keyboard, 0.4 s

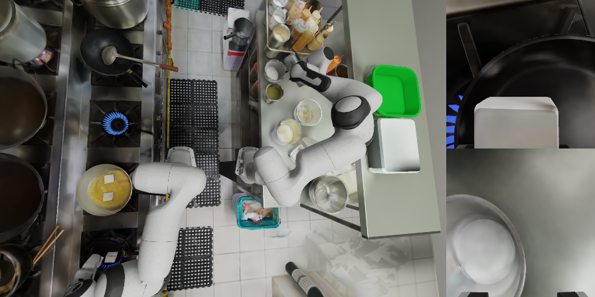R 570 908 572, -14 98 16, 63 21 -74, 40. L -535 1010 -541, -1 97 25, 30 -24 92, 40. Camera 1045, 15 98 9, 99 -15 0

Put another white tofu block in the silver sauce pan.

R> x1 L> r52 s3 k13 q1
